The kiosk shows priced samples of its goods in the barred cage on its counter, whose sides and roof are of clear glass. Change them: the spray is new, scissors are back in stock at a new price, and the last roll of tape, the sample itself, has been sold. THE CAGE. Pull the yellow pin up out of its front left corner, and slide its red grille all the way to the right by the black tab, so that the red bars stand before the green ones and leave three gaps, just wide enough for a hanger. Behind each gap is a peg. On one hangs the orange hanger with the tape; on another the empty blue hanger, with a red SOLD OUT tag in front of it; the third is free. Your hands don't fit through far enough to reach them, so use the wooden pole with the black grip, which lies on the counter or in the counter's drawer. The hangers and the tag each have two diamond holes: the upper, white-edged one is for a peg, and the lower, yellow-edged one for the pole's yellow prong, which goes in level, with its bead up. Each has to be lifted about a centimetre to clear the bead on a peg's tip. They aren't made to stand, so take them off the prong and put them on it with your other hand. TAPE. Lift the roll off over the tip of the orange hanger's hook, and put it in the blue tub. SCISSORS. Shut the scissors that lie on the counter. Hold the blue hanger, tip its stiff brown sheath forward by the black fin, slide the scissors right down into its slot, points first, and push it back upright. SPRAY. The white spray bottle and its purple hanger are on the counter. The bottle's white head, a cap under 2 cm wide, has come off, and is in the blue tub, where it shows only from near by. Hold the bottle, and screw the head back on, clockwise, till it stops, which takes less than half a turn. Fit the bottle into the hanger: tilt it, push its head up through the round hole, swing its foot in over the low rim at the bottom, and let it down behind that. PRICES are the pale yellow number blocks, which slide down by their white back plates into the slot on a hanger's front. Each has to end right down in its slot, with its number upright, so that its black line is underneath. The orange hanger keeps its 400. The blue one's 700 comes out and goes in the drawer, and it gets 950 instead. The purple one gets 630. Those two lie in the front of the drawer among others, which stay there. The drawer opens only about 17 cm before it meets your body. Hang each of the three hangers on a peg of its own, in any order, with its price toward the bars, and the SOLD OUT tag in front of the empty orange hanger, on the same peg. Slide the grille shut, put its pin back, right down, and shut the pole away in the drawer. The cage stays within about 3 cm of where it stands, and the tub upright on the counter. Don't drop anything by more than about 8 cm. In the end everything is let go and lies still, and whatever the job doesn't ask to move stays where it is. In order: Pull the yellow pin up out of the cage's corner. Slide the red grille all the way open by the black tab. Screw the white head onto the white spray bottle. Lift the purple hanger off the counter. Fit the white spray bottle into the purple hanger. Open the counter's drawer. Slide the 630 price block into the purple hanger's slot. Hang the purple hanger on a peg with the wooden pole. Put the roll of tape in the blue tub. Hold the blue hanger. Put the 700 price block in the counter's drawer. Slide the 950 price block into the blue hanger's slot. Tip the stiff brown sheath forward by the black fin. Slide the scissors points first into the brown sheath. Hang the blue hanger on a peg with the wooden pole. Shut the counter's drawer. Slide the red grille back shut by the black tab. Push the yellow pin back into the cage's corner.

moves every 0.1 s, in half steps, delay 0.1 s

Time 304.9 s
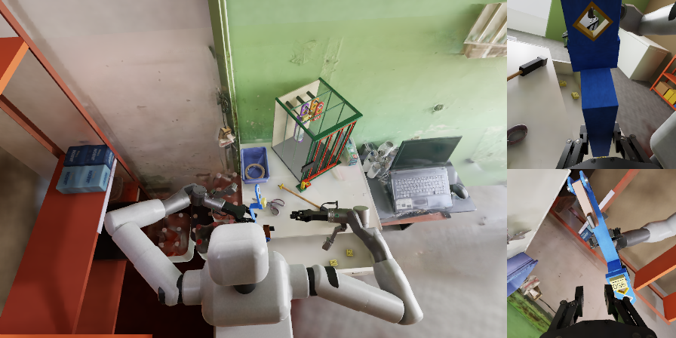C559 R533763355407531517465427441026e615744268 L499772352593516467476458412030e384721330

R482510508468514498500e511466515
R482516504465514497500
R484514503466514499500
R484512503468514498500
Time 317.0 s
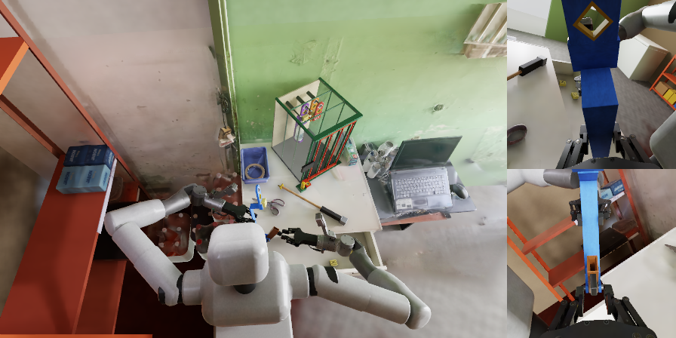C559 R525783341403503522521543588025e616738266 L499772352593516467476458412030e384721330

R509502497
R508500497
R508500497
R509500497
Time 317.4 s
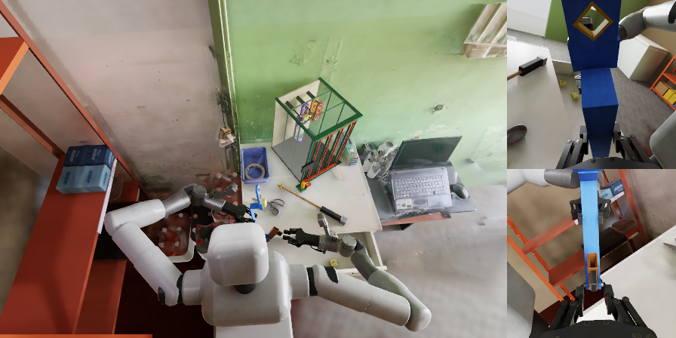C559 R527783341403503522521543588025e615737264 L499772352593516467476458412030e384721330

R510502499
R504502501
hold
hold
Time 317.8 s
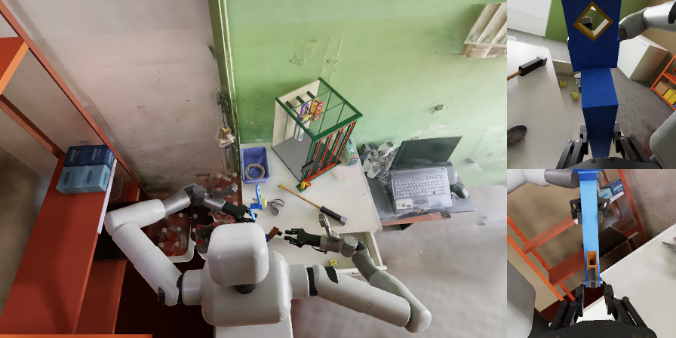C559 R528783341403504522521543588025e616737265 L499772352593516467476458412030e384721330

hold
R503508501498498494500e503494508
R510526511497488478500e513482533
R520546527495476455500e521466569
R529550549497470440500e523456600
R529542568502468436500e517452619
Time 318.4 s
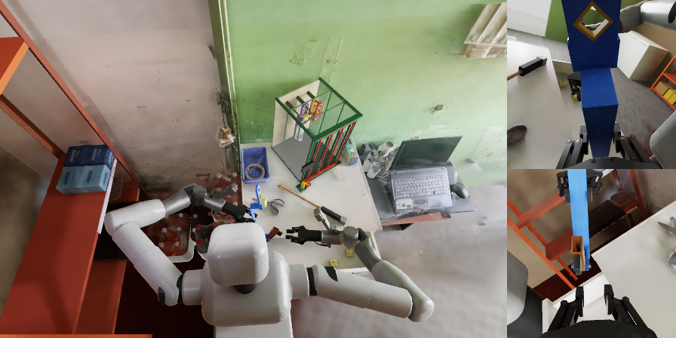C559 R531790344404526511521541589025e618733273 L499772352593516467476458412030e384721330

R519528582506470437500e504456625
R506512587509476446500e495464616
R493500574510482461500e488476595
R491494547507490477500e488486559
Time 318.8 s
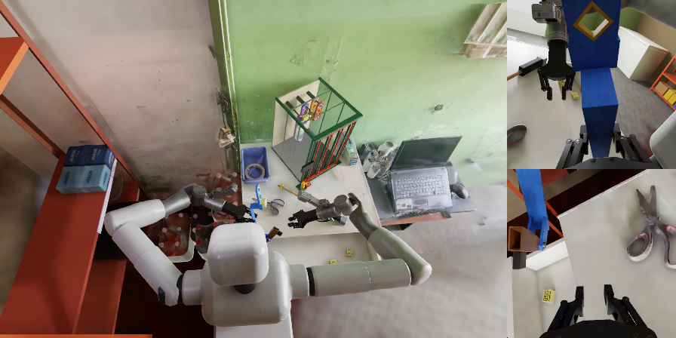C559 R535795362424565495519529594025e619725296 L499772352593516467476458412030e384721330

R493494522503496490500e495494523
R498500507
hold
hold
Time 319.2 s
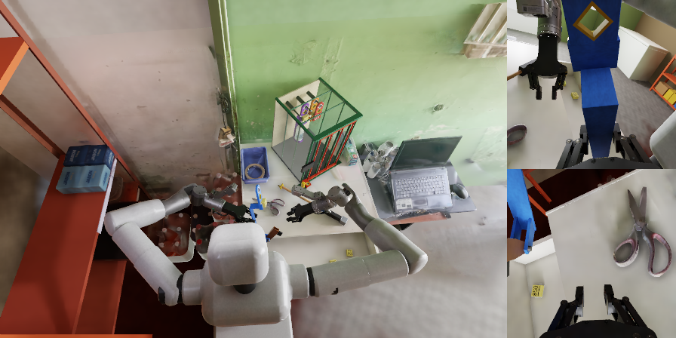C559 R534795364427568495518527595025e618723302 L499772352593516467476458412030e384721330

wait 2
R494504508503502495500e499498509
R480512534505504484500e491490535
R464520556511506471500e478482567
R459522571516506461500e468474585
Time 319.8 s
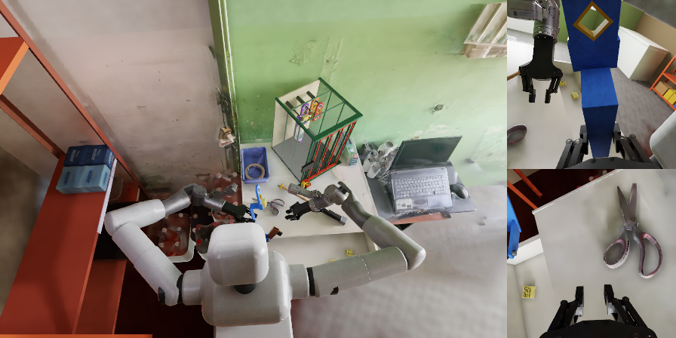C559 R531798372436577501526520595025e615721309 L499772352593516467476458412030e384721330

R463518565519502456500e459470586
R470510555521500461500e459472573
R482502534515498476500e473482545
R491498511505498490500e487492519
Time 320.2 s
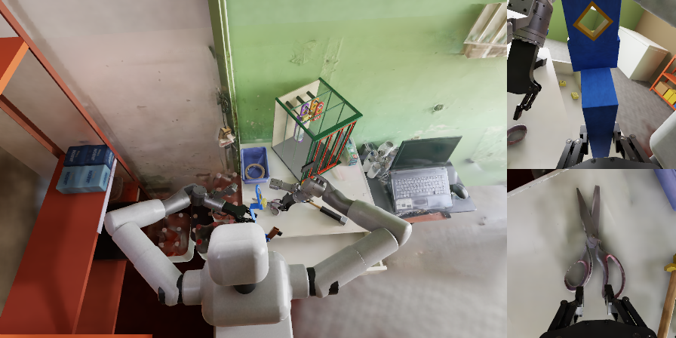C559 R526801383459590512530501595025e609717322 L499772352593516467476458412030e384721330

R497498503
hold
hold
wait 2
R500498500500500500518
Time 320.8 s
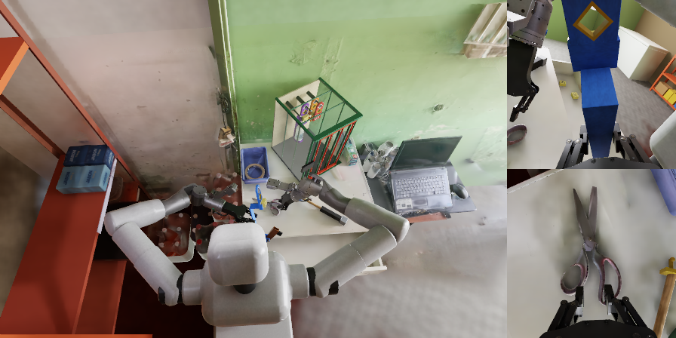C559 R525801383460591513530500595025e608716324 L499772352593516467476458412030e384721330

R500498500500500500518
R500500500500500500512
hold
hold
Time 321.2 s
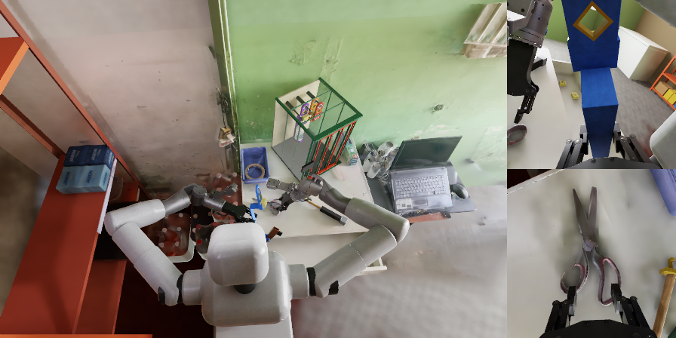C559 R525801383460591513530500595043e608716324 L499772352593516467476458412030e384721330

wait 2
R497506499
R496514499
R495518497
R497514497
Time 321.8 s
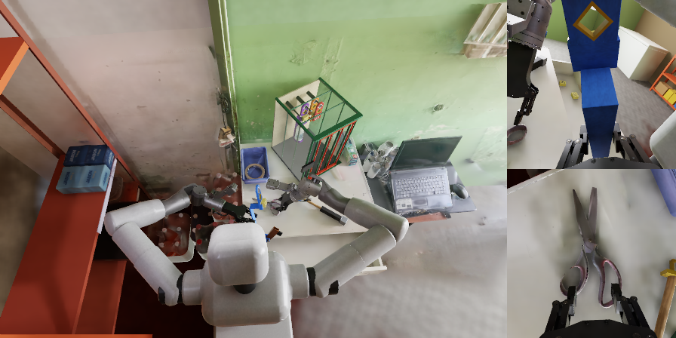C559 R525802384460591513530500595043e608717324 L499772352593516467476458412030e384721330

R497512499
R496512499e492490509
R496514499e491488511
R499510503
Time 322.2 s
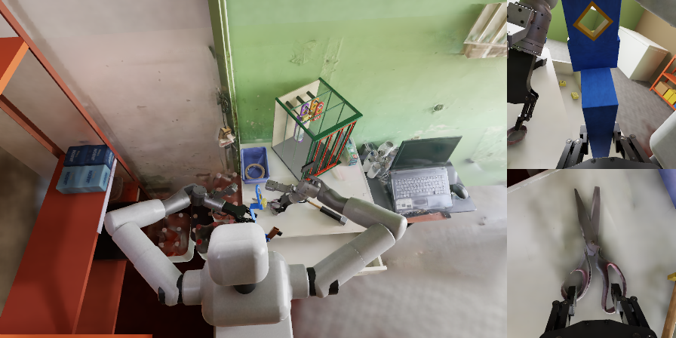C559 R524805383460591512530500595043e607716325 L499772352593516467476458412030e384721330

R499506503
R499506503
R498508501
R498510501
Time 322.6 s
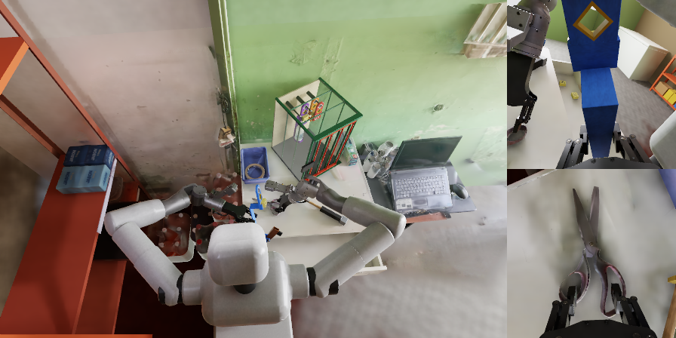C559 R523806384460591513530500595043e606716326 L499772352593516467476458412030e384721330

R496510499
R496510499
R497510499
R498508501
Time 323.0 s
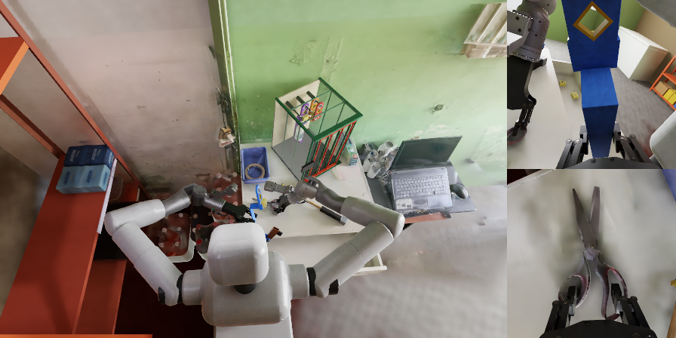C559 R523807384460591513530500595043e605716327 L499772352593516467476458412030e384721330

R496510501
R496510501
R498508501
R498504501e496492506
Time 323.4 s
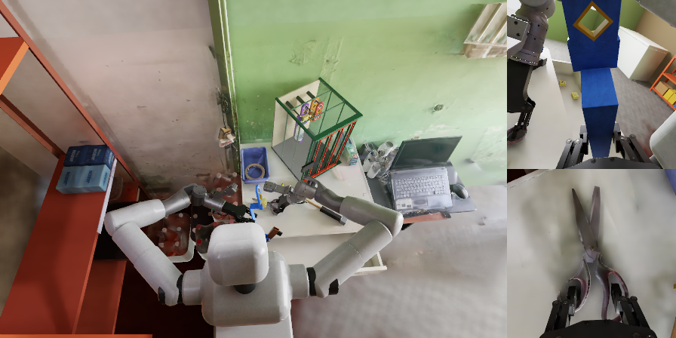C559 R522809384460591513530500595043e605716328 L499772352593516467476458412030e384721330

Re495490504
hold
hold
hold
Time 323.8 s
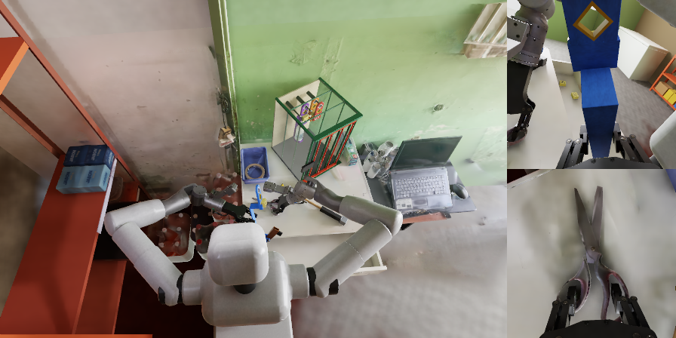C559 R522809384460591512530500595043e604715329 L499772352593516467476458412030e384721330

hold
R502502499500500500460
R502502499500500500460
R500500500500500500470
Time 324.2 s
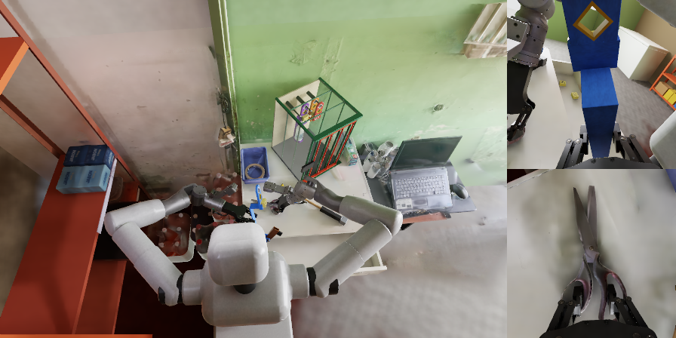C559 R522809384460591513530500595023e604715329 L499772352593516467476458412030e384721330

R500500500500500500485
R500500500500500500485
R500500500500500500485
R500488500
R500476500
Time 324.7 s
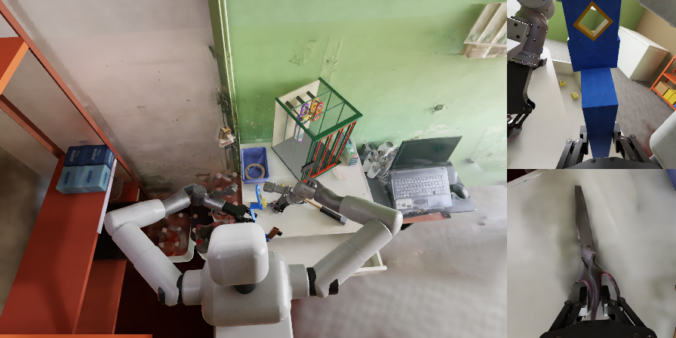C559 R522809384460591512530500595016e604715329 L499772352593516467476458412030e384721330

R500478500
R498476501
R500472500
R498470501
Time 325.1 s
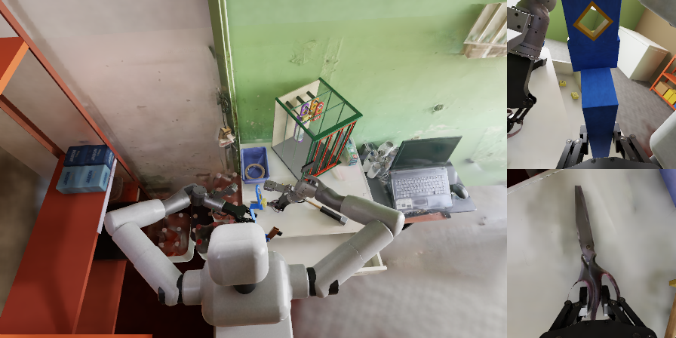C559 R522804384460591512530500595016e605714328 L499772352593516467476458412030e384721330

R498482501
R498492501
hold
hold
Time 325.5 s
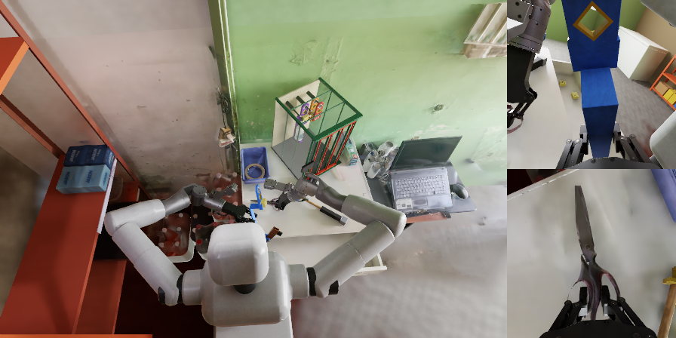C559 R522802384460591513530500595016e606713326 L499772352593516467476458412030e383720330

hold
R502496499505496503490 L496496499499498504490
R504494499510492503490 L489494499499496511490
R508494499517486507490 L483488499498494518490
R510492499522480509490 L478486499497492522490
R516492497522480509490 L479484501496492525490
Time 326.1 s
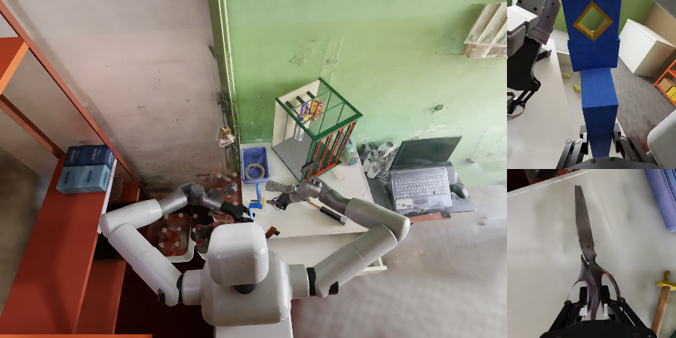C559 R523801385456588518522491597016e608714322 L497771353592525470483455412030e381717327

R514490497525480511490 L482484502494492525490
R514490497525478511490 L487486504494492527490
R513490496525478511490 L492488507495492529490
R513490500527480510490 L496490508495492529490
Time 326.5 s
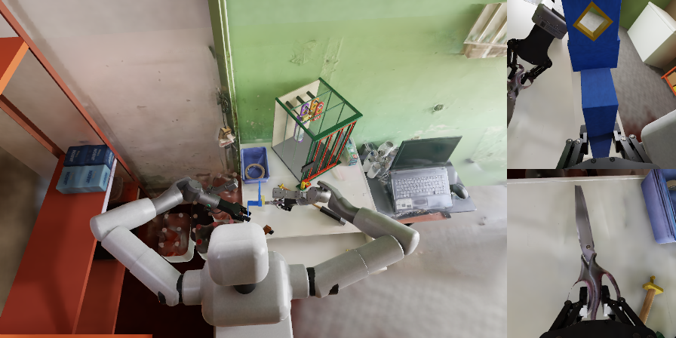C559 R526799385446580526507474596016e613717313 L493769354587541474499449414030e380709323

R515490499525480511490 L501494508494494527490
R514490497525478511490 L508496510494494527490
R515494499524480509490 L511496515496494527490
R510498499515490506490 L508496510499496515490
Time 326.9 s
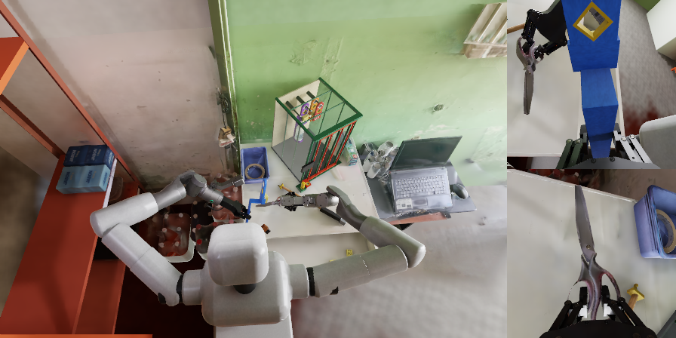C559 R529796385434569531493453588016e617721305 L494769356577559476516446418030e385702324

R508500499512490504490 L506498511499496515490
R508496499515486506490 L506500513496496518490
R510498499515488506490 L510498511496498518490
R508498499515488506490 L508498512498496518490
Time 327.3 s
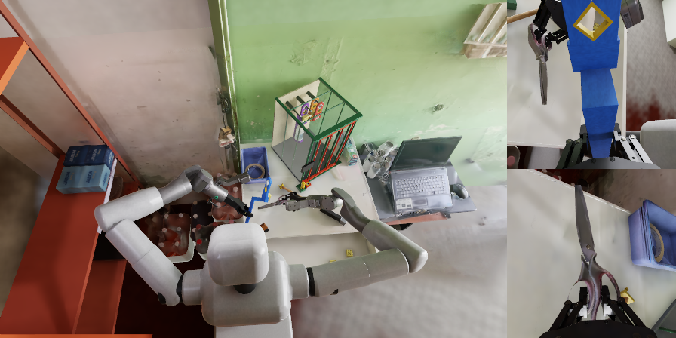C559 R530794385430564532488445583016e617722302 L495769358572566477524446420030e390697327

R508498497515488506490 L508498510497496516490
R508498499513490506490 L508496510496496514490
R506498498510492505490 L505498509498498513490
R506500498510490505490 L505498509498498513490
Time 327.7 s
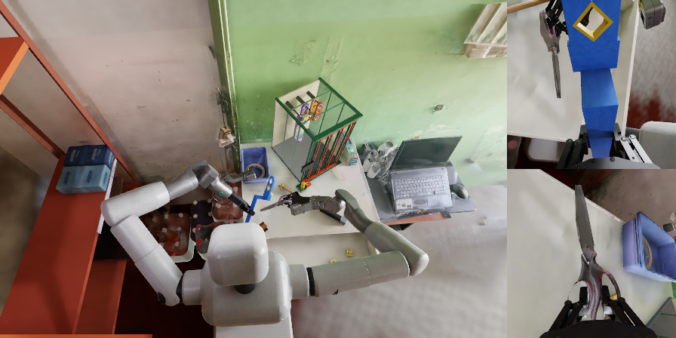C559 R531793385425557532484436575016e618723300 L496769359564573476532446422030e396693329

R505498496512490504490 L505498509498496513490
R508500497512490504490 L505498509498496513490
R505498496512488504490 L503498509497496516490
R506502498507494502490 L500500506499498509490e530476500
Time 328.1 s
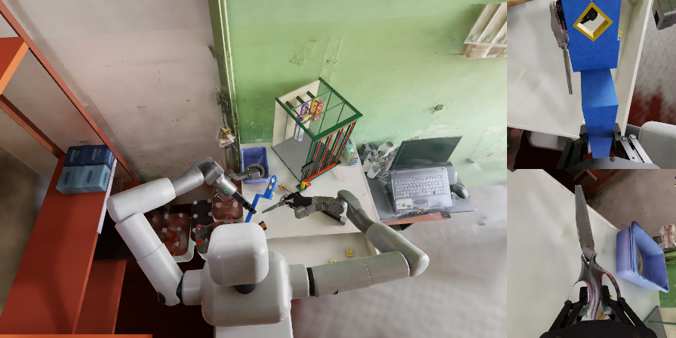C559 R532792384420551531481428567016e618723300 L497768361558578476539448424030e401689331

R503500497508494504490 L500500506499498509490e531474498
R503496495513488506490e497490510 L498500507497496516490
R507498496515486506490e496488514 L503498509498496518490
R506498498511490502490 L501498508498498511490
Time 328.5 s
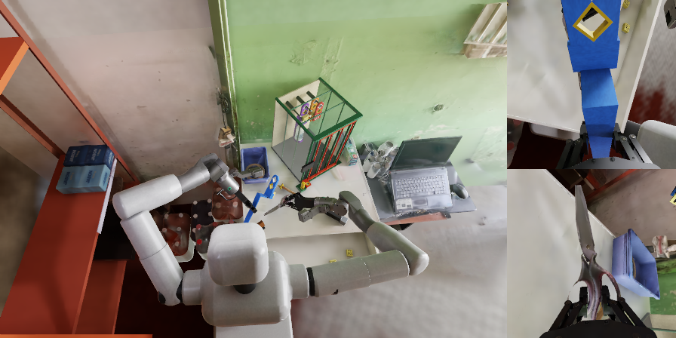C559 R533792384416546530479423560016e618723301 L497768362551583476545450426030e408685331

R504496499511492502490 L501500508498496511490
R503494497514488504490 L501500508497494516490
R503498497508492504490 L500498506498498511490e539476495
L499498504e521484493
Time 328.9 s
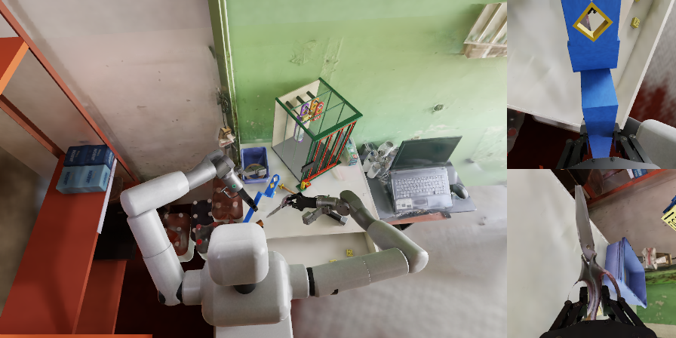C559 R534790383413541527477417550016e617722303 L498768363544586474551453428030e415682331

L495500504
hold
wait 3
R495502497
R492502494501500502490
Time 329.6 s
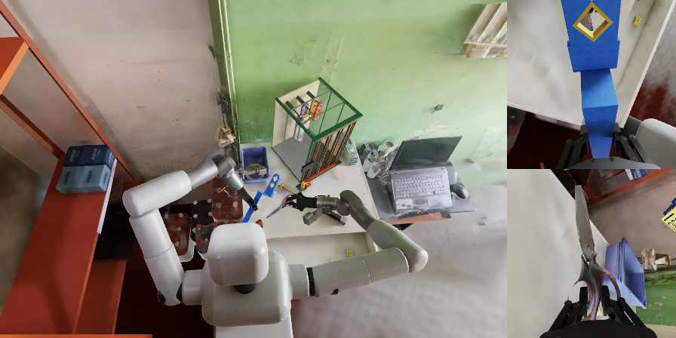C559 R534790383413541527477417550016e617722303 L497768363543587475552453428030e417680331

R489502493503500503490
R491502492
R494502494
R494502494501502502490
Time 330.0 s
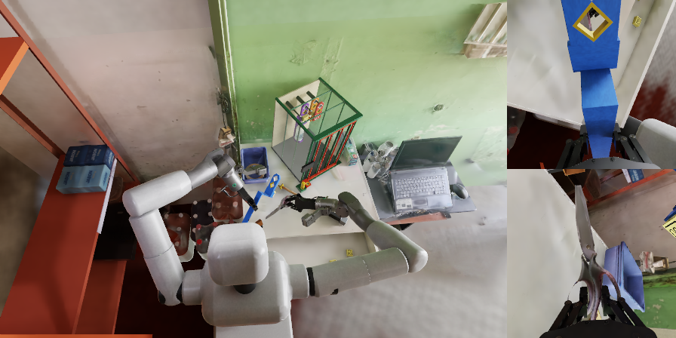C559 R532790382412539528478416549016e617722303 L497768364543587475552453428030e417680331

R494504494
R494504494501500504490e499494504
R494502494e497492505
R494502494
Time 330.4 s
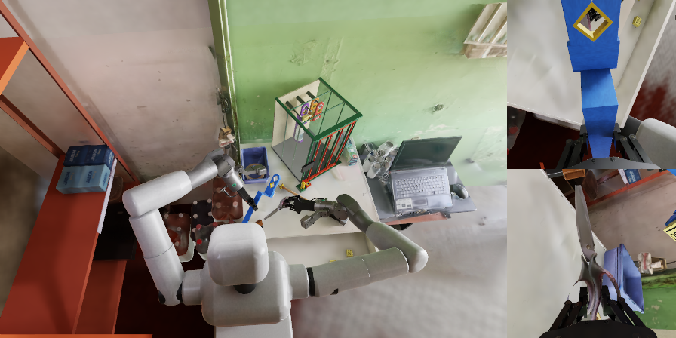C559 R531791381411537528480415548016e617722303 L497768364543587475552453428030e417680331

R492498496503500501490
R494500496
R494502494501502504490
R494502494
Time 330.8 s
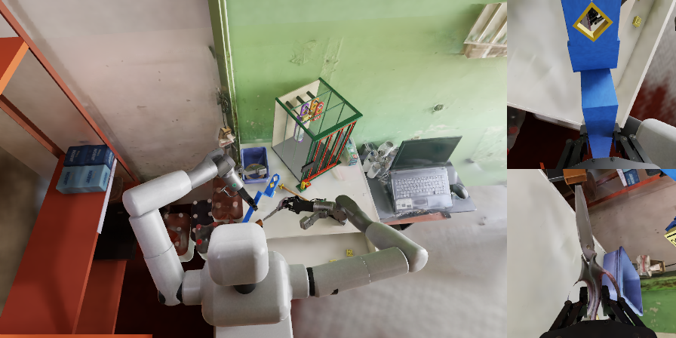C559 R529791380411536529481414547016e617722303 L497768364543587475552453428030e417680331

R496504495
hold
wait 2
R494502494
R489500491
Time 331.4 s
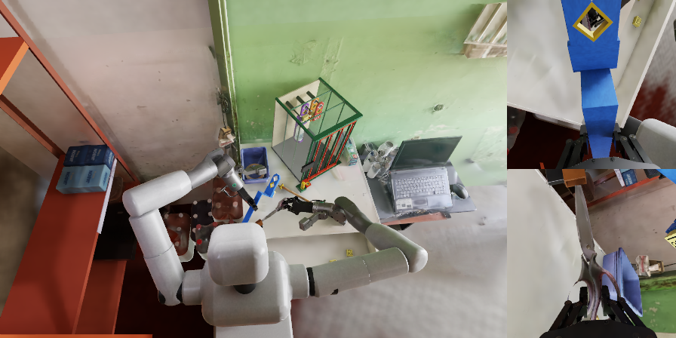C559 R528791379411535529482414547016e617722303 L497768364543587475552453428030e417680331

R487500487
R488500489
R487500487502500499490
R485500488
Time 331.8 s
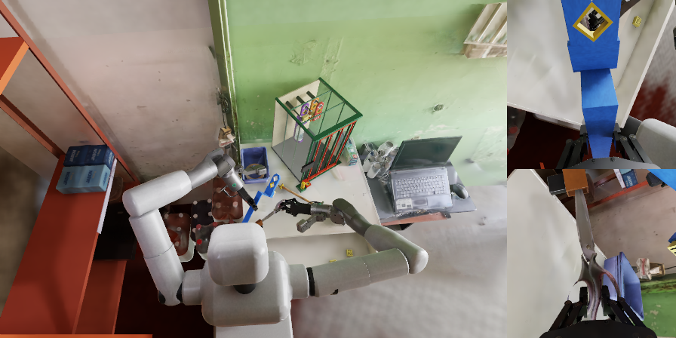C559 R526791377411535530482413546016e618722302 L497768364543587475552453428030e417680331

R486498490
R486498490
R488500489
R490500491
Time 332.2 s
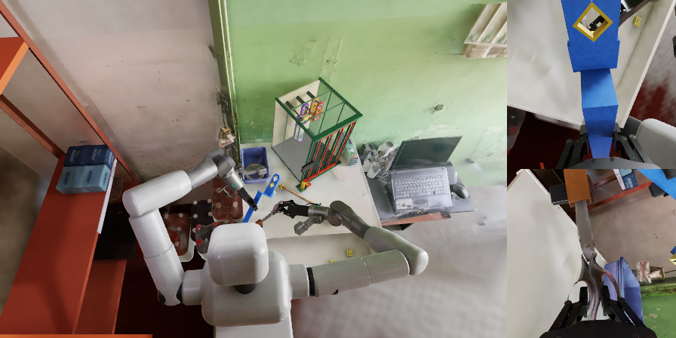C559 R523791375411535530482413546016e618723301 L497768364543587475552453428030e417680331

R491500492
R492500494
R492500494
R494502494
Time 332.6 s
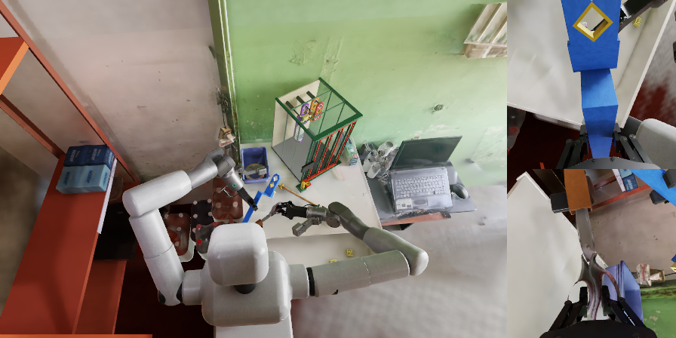C559 R521791374411534530482413546016e618723300 L497768364543587475552453428030e417680331

R493502492
R494500494
R496500495
R497500497
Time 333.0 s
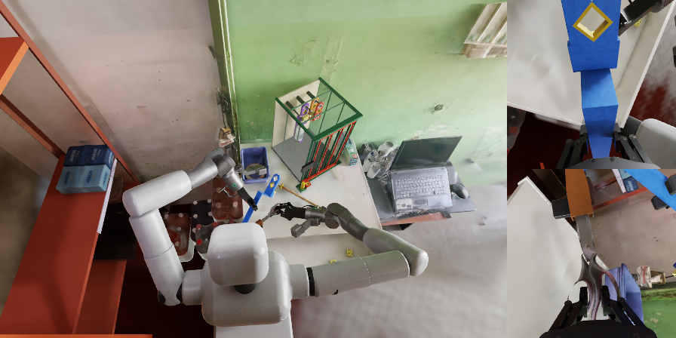C559 R520791373411535530482413546016e618723300 L497768364543587475552453428030e417680331

R494502496
R494502494
R494500494
R494500494
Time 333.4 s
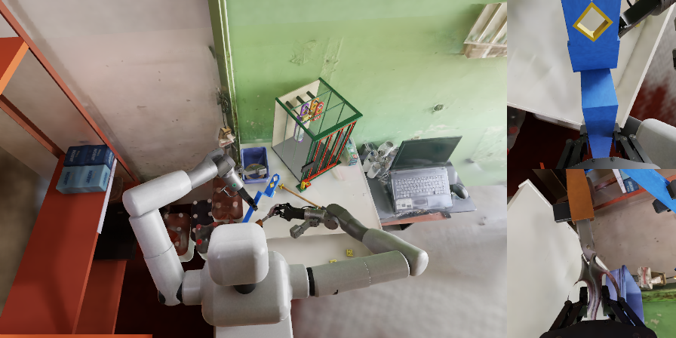C559 R518791372411535530482413546016e618723300 L497768364543587475552453428030e417680331

R494500494
R494502494
R497502497
hold
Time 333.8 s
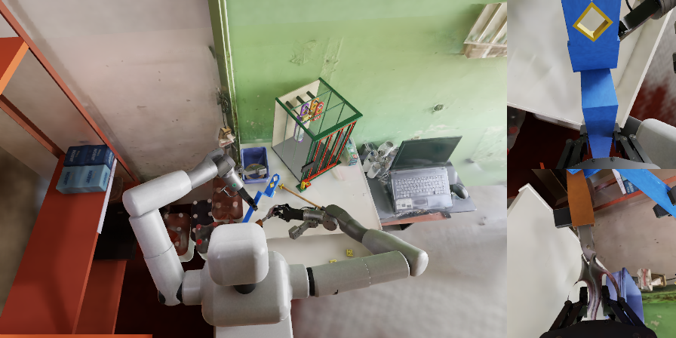C559 R517791371411535530482413546016e618723300 L497768364543587475552453428030e417680331

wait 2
R494500496
R489500493
R486500490
R486500490
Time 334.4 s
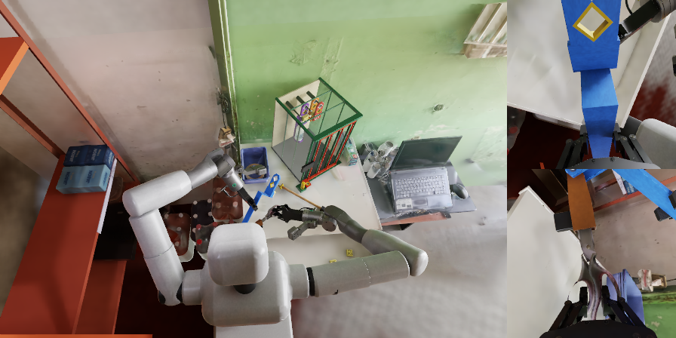C559 R516791370411535530482413546016e618723300 L497768364543587475552453428030e417680331

R485498488
R488498489
R489490498506494492490
R491480505511490483490
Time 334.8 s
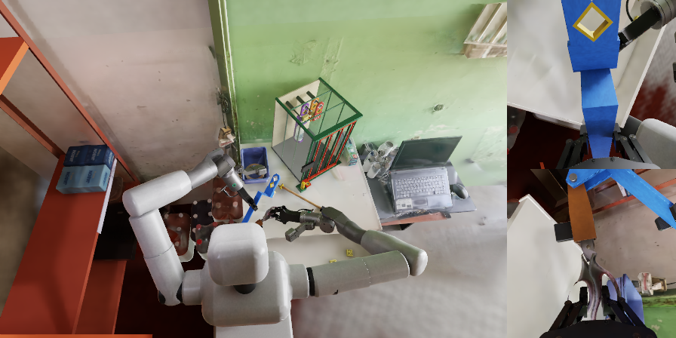C559 R514791368412537529479413546016e618723300 L497768363543587475552453428030e417680331

R492476507511492488490
R489476506511492490490
R487472506513490487490
R489476506511492490490
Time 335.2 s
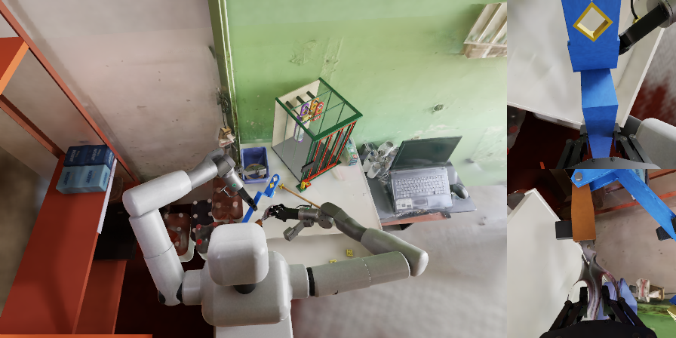C559 R512787370414544527467413537016e618722300 L497768363543587475552453428030e417680331

R487474506511490488490
R485472505512488485490
R487476504511492490490
R486478503511492490490
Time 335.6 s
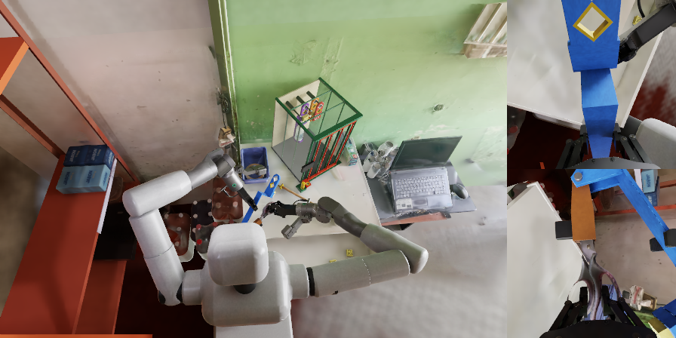C559 R510783371417549525458414529016e617720302 L497768363543587475552453428030e417680331

R484474501512488485490
R485478501511490488490
R485478501511492488490
R483476499512490485490
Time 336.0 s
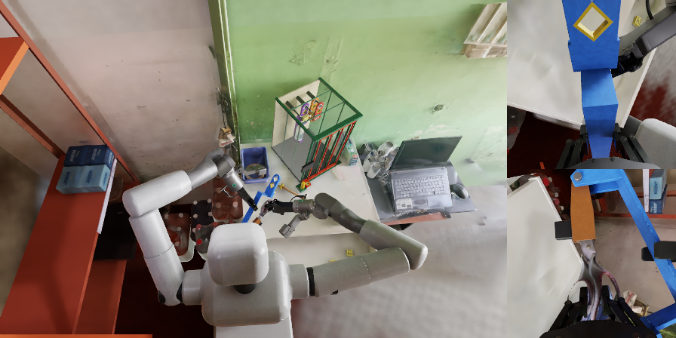C559 R508780371420555524448417520016e617718304 L497768363543587475552453428030e417680331

R485480499509490489490
R485480499509490489490
R480476498512488485490
R482480498511492490490
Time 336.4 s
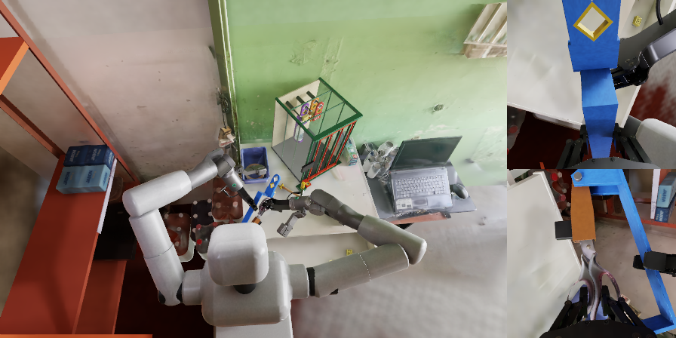C559 R505776372425562523439421510016e615714307 L497768363543587475552453428030e417680331

R484482497509492490490
R484484495509490489490
R484484495509492489490
R486486496508494491490
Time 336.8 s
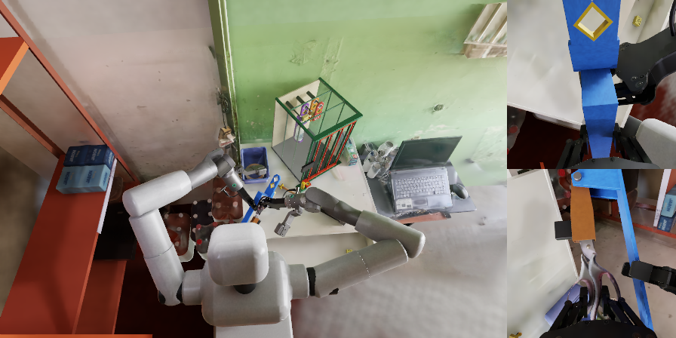C559 R503774371428565523434425504016e613711310 L497768363543587475552453428030e417680331

R492490496504494494490
R496496495
R497498497
R497498497
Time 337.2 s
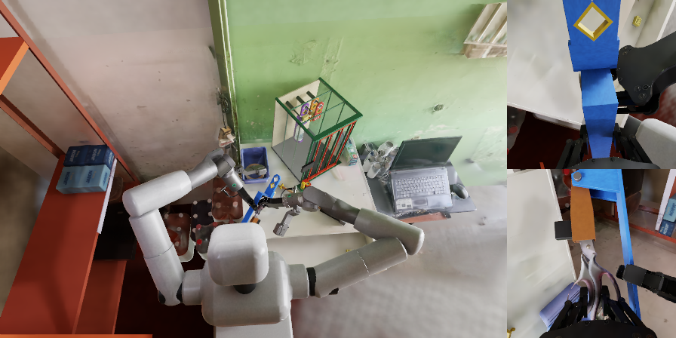C559 R502772371430567523431428500016e613709311 L497768363543587475552453429030e417680331

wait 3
R501502497499502503490
R504504499497502505490
R504504499497502505514
R502504499498502501509
R502502499500500500506
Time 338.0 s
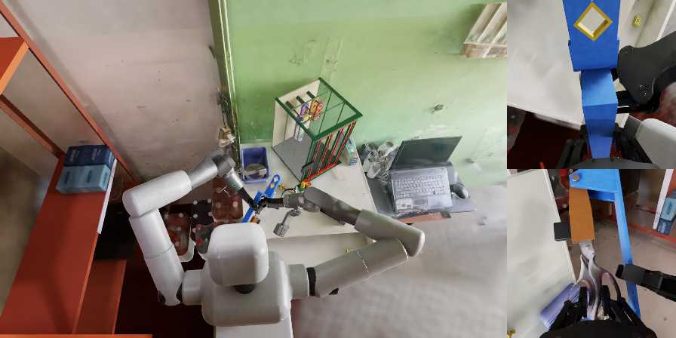C559 R502772371428565524433426501024e613710311 L497768363543587475552453428030e417680331

hold
hold
hold
R508494497
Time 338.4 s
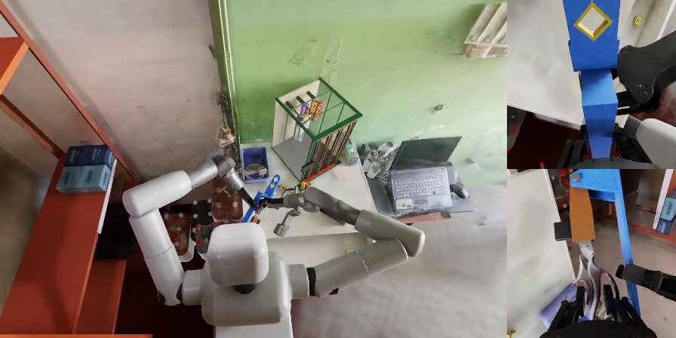C559 R502772371428565523433426501023e613710310 L497768363543587475552453428030e417680331

R517488494
R520480495
R521476499
R523476501
